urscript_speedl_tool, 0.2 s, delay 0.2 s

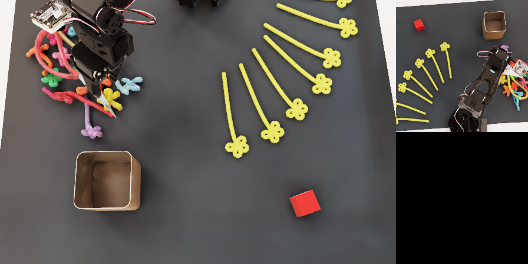R -134 491 194, -11 98 -14, 62 18 76, 26. Camera 561, 0 97 24, 100 0 0

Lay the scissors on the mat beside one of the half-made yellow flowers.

speedl(in_tool([0.006, -0.007, -0.002, -0.03, 0.01, 0.15]), a=5)
rq_move(200)
